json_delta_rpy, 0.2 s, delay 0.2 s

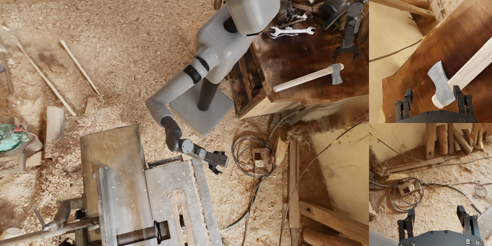R 361 -442 203, 76 27 -59, 36 -93 4, 72. L 521 462 183, 64 -30 -71, -77 -28 -57, 72. Camera 223 -562 1079, -15 17 -97, 75 66 0

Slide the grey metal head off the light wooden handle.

{"left": {"position": {"x": 10.8, "y": 3.4, "z": -2.8}, "rotation": {"roll": 3.7, "pitch": -0.3, "yaw": -4.0}}}
